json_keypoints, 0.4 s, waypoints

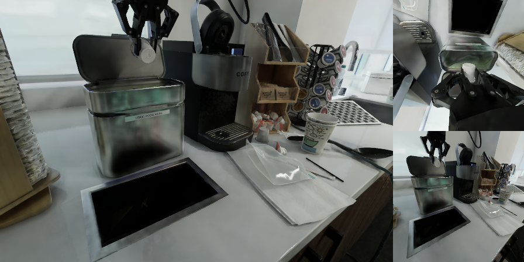R 744 305 302, 32 1 -95, -6 100 0, 35. Camera 284 482 320, 73 -53 -42, -57 -82 5
{"arm": {"points": [705.8, 303.4, 415.5, 745.9, 277.9, 302.0, 742.7, 332.3, 301.8]}}

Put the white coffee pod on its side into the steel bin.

{"arm": {"points": [753.3, 308.1, 262.7, 779.1, 299.5, 145.4, 777.8, 319.6, 145.3]}}
